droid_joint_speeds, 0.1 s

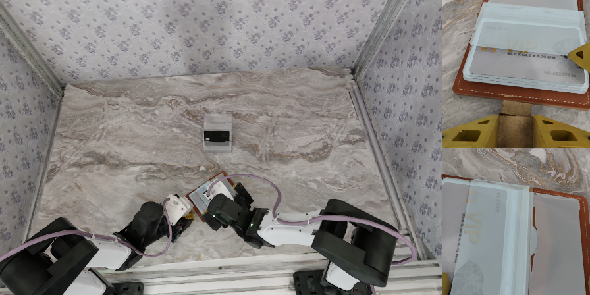R joints 59 96 37 8 22 11, 245 -22 33, 62 30 -73, 59 -79 17, 92. L joints -42 91 9 44 8 5, 221 86 14, 51 -61 -61, -77 -64 0, 20. Camera -40 -20 913, 47 -1 -88, -6 -100 -2

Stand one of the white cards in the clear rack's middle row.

[0.01, 0.01, -0.03, 0.09, 0.01, -0.02, 0.00, 0.00, 0.00, 0.00, -0.01, -0.01, 0.00, 0.82]
